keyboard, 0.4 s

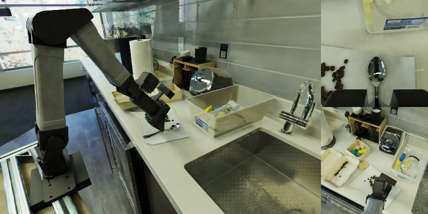R -21 398 579, 60 77 23, 36 0 -93, 5. Camera 418, -3 45 89, 100 6 0

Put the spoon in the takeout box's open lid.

> d15 r79 w22 i8 q1 l8 x5
